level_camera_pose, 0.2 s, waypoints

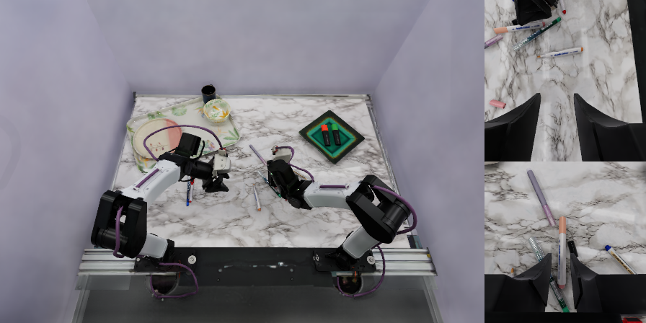R 133 911 481, -15 52 84, 98 -2 18, 26. L -45 846 402, 86 50 -1, 0 -2 -100, 45. Camera 966, 1 87 50, 100 -1 0
R533728370485552584598498518026 L489711351586550499500498400045

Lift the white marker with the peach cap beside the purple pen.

R534734369487552584599498517025 L489711351586550499500498400046
